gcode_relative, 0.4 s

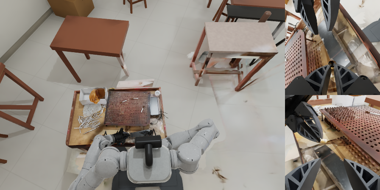R 226 58 62, 46 76 -47, 86 -51 1, 43. L 239 147 56, 34 -67 -66, -71 28 -65, 12. Camera -95 13 1379, 46 1 -89, -3 -100 -2

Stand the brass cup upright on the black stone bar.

T1 G91 G1 X0.0 Y0.0 Z0.0 A0.0 B0.0 C0.0 S41.9
T2 G91 G1 X1.9 Y-32.6 Z8.3 A-17.0 B27.1 C16.4 S0.0
